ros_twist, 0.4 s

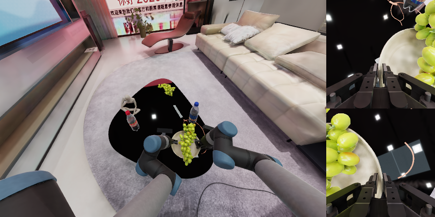R 453 -273 65, 10 24 -97, -40 -88 -26, 10. L 529 -102 69, 34 -40 -85, -39 -88 26, 8. Camera 232 -45 781, 65 -5 -76, -16 -98 -8

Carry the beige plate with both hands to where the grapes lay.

right_twist: {linear: {x: 0.025, y: 0.052, z: 0.012}, angular: {x: 0.00, y: 0.00, z: 0.00}}
right_gripper: {position: 0.000}
left_twist: {linear: {x: 0.023, y: 0.054, z: 0.012}, angular: {x: 0.00, y: 0.00, z: 0.00}}
left_gripper: {position: 0.000}
